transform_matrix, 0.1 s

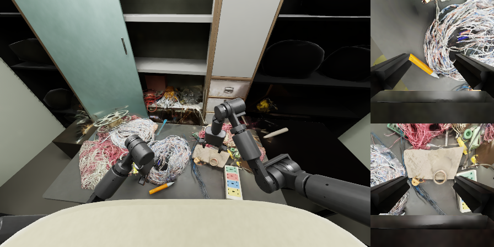R 561 -158 175, 20 -8 -98, -38 -93 -1, 78. L 445 188 100, 12 0 -99, 91 -39 11, 78. Base. Camera 115 -1 800, 73 0 -68, 0 -100 0
right matrix: 0.903 -0.379 0.204 0.561 -0.371 -0.926 -0.077 -0.158 0.218 -0.006 -0.976 0.175; gripper: 0.078
left matrix: 0.389 0.913 0.120 0.445 0.920 -0.392 0.000 0.188 0.047 0.110 -0.993 0.100; gripper: 0.078
base: 0.000 0.000 0.000

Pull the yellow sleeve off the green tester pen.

right matrix: 0.903 -0.378 0.205 0.561 -0.370 -0.926 -0.076 -0.158 0.218 -0.007 -0.976 0.175
left matrix: 0.204 0.975 0.093 0.431 0.979 -0.205 -0.002 0.187 0.017 0.092 -0.996 0.088
